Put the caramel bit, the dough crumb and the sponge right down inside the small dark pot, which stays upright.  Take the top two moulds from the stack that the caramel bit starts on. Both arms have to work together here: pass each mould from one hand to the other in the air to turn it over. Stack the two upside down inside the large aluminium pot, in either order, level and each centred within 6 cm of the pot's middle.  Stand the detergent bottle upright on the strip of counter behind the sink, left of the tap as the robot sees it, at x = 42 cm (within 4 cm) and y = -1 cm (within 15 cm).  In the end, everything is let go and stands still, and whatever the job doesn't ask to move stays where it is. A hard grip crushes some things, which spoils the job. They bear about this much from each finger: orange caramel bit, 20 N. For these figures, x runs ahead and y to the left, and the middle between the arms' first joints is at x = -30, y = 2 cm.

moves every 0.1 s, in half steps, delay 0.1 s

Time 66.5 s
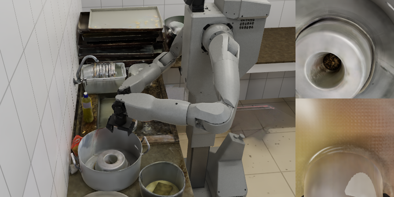C534 R462837680499600501401499486054e536771758 L468771577495597526597511477081e572712525

R504440493499500499460 L541492550540500499500
R506404494 L539490549540500499500
R496380496 L536488549540500502500
R491370495487498505490 L539490549541500500500
R488370492478498506490 L542492549540500499500
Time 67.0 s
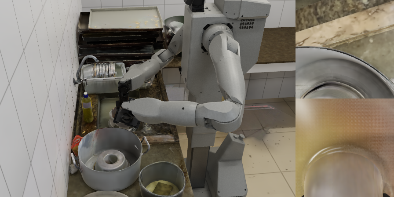C534 R465820678502600499401502486054e533768763 L475767592493580560596522483081e580708522

R495392487459498502490 L539490549540500499500
R507418481448496500490 L537486552540500499500e527502498
R519438480442496497490 L535488550540500502500e525506499
R533446474442492494490 L539490557542500502500
R528440471439492497490 L544498561541502498500
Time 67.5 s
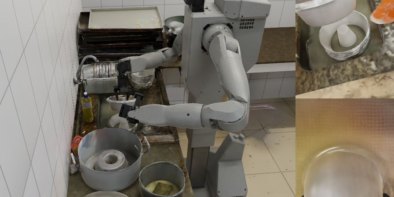C534 R463794674501591458401493484054e540770768 L481759606490551585595531493081e585708522

R520432467438494499490e561528489 L538496561541502498500
R516428469438496499490e555526480 L523496572540500499500
R516430474439494497490 L519500584538500501500
R514428471438496499490 L513506590534502502500
R518430467438494499490 L510510585530502501500
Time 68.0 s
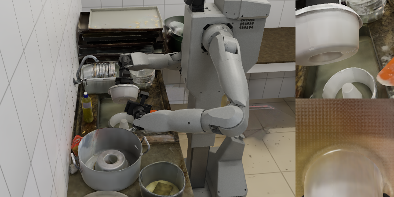C534 R466775668505555417402485484054e554777763 L486757622489520597594533504081e587716524

R516438471443494498490 L503508569523500499500
R514444477448496497490 L501508554517500500500
R508456486460498498490 L501508540511502500500e496548524
R508468488470500499490 L501510531510502498500e498542523
R507478493477500501490 L503510525507500498500
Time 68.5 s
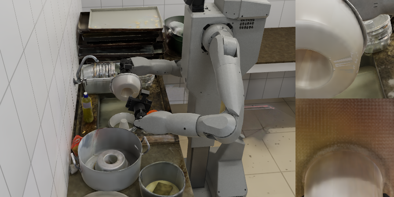C534 R470761662510514402403481488054e563782751 L486757636490503599594533508081e584729530

R503480497483500500490 L506510520504500498500
R501486499487500499490 L507508510
R500486500489500500490 L504506504
R499488501492500500490 L506506503
R500490500494500500490 L506506503
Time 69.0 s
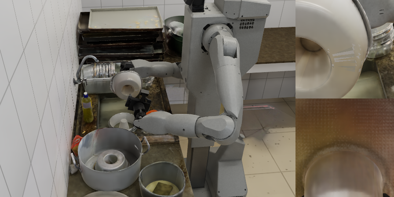C534 R471758661510502401403480489054e566783746 L486758639490501599594533509081e583732532

R500492503 L504506501
R499494504 L506506503
R499494504 L506504503
R497494503 L503504503
R497494503
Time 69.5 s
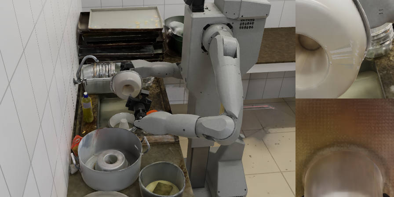C534 R471758661511501401403480489054e566783746 L486759639490501599594533509081e584732532

R499496501
hold
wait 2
L499498527
L496498554501500499500
L497494572
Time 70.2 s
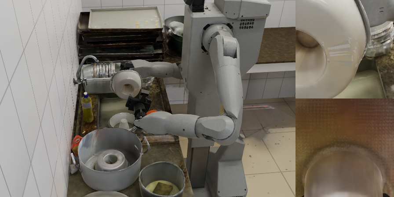C534 R471757661510501401403480490054e566783745 L486759642489502599594532510081e583734533

L493490574
L493490557
L491492544
L494494533
L496494527
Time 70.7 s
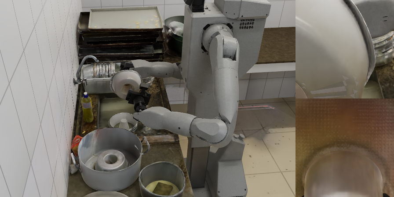C534 R471757661510501401403480490054e566783745 L486759656490500599594532510081e579742539

L496496518
L497496514
L497498509500500500460
L497496503500500500460
L497496500500500500460
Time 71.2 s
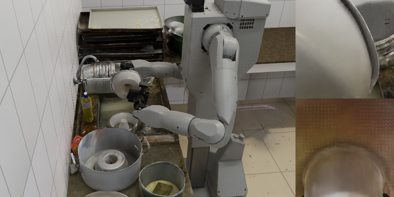C534 R471757661511501401403480489054e566783745 L485759660489500599594531510058e577745541

L500498500500502500460
L500498500500500500460
L500498500500500500460
hold
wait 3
R500500500500500500532
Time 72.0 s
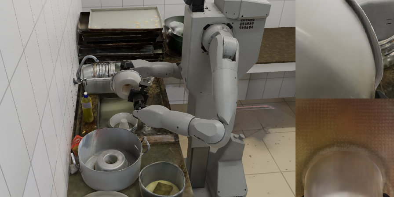C534 R471757661511501401403479489054e566783746 L485759660489500599594532510050e577744541

R500500500500500500532
R498500528500500500528 L504498470
R497504558500498500508 L506498442499500501490
R493506577 L499500397486500500490
R495512578 L496502371473498499490
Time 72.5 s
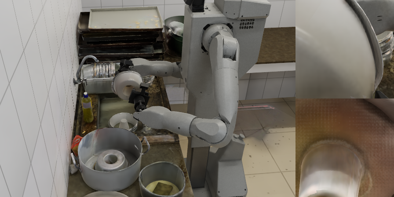C534 R469755668510498401403478491085e566783748 L487759654491501600595530508050e579740538

R500512558e501488559 L482498383455498498490
R501512545e500486558 L469494402442498497490
R502512538 L466484420436502500490
R501512531 L464478430439500500490
R502508521 L467482430439502500490e474468489
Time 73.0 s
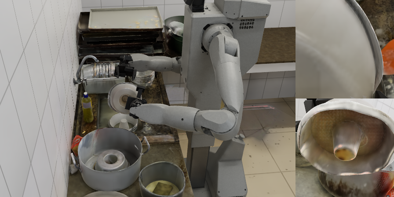C534 R468755681510499400403478491085e566780759 L483761629493546589596526494050e580722527

R503508514e498490531 L466484429441502499490e467480496
R503508508e498490534 L463488426441500499490
R503512508 L460484426441500501490
R504508504 L458490408443500501490
R503506500 L455496388445500500490
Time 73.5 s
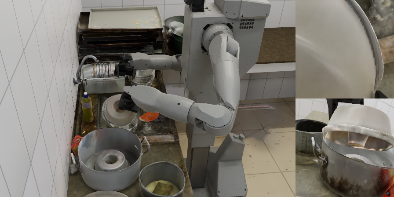C534 R468756683510499401403478490085e566779764 L477761609497587550597515480050e572716526

R503506500 L455504371450500500490
R503504500e498494520 L455504368456500500490
R503504500e496492521 L460518371460498501490
R502506504 L466534373462498499490
R499502504 L475574410473500499490
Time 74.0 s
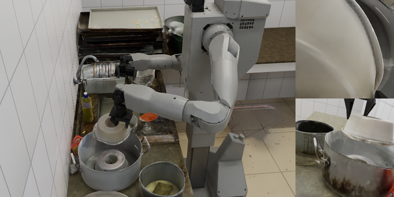C534 R469756683511499401403479490085e566778765 L468765577500600509597503475050e566713526

L485608444484500499490
L494630483
L506640503
L503616506
Re497494514 L500590503
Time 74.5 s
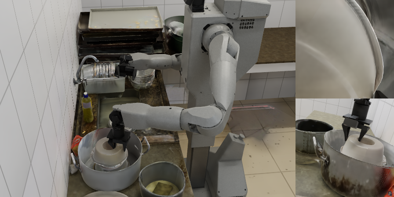C534 R469756683511499401403479490085e566778766 L466794566501600499597499475050e565719529

Re497494514 L493556499
L491540497
L494532497
L497530500
L497522500
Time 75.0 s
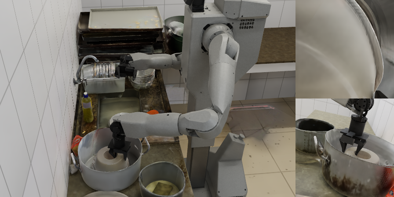C534 R469757683511500401403479489085e565778768 L466807566501600499597499475050e564725532

L499516501
L497508500
L496502499
L494500497
L494500497
